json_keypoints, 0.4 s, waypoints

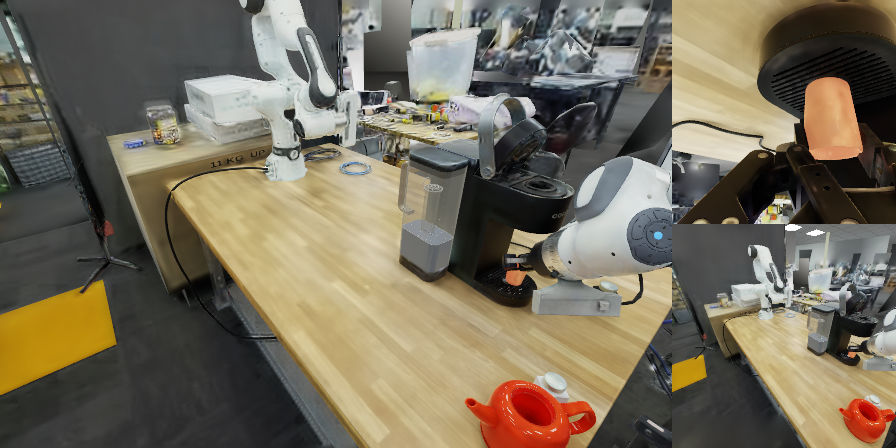R 512 27 82, 63 -35 -69, 49 87 1, 40. Camera 165 645 536, 78 -37 -50, -44 -90 -2
{"arm": {"points": [436.5, 68.9, 165.2, 497.8, 0.6, 82.3, 527.0, 52.6, 82.6]}}

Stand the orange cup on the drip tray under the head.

{"arm": {"points": [440.1, 66.9, 156.5, 509.9, 12.4, 74.5, 522.6, 34.8, 74.5]}}
